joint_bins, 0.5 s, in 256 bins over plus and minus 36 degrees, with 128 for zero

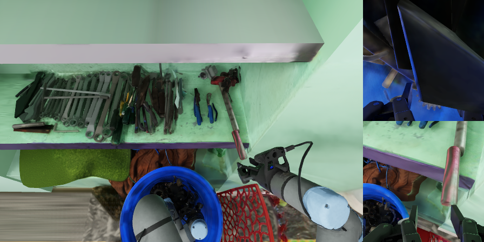R joints -22 -92 -155 8 66 37, 363 -221 71, 55 27 -79, 40 -92 -4, 44. L joints -150 -191 -72 1 107 -124, 251 -77 -535, 33 2 -94, 85 -44 28, 52. Camera 148 2 756, 48 1 -87, 4 -100 0

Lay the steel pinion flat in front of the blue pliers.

128 128 128 128 128 128 129 128 128 128 128 128 128 104
